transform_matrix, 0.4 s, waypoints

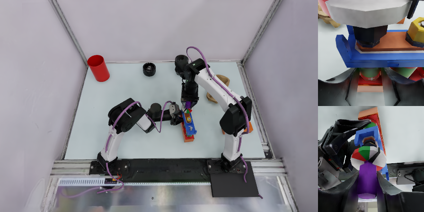R 269 -105 197, 3 -2 -100, -14 -99 2, 26. L 273 -102 70, 14 -99 -6, -99 -14 -2, 36. Camera -183 30 969, 51 1 -86, 0 -100 -2
right matrix: 0.990 -0.141 0.025 0.269 -0.141 -0.990 -0.020 -0.105 0.028 0.016 -0.999 0.197; gripper: 0.026
left matrix: -0.012 -0.990 0.143 0.273 -0.063 -0.142 -0.988 -0.102 0.998 -0.021 -0.061 0.070; gripper: 0.036

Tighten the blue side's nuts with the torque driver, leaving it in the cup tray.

right matrix: 0.621 -0.784 0.007 0.275 -0.784 -0.621 0.000 -0.099 0.004 -0.006 -1.000 0.193; gripper: 0.013
left gripper: 0.020
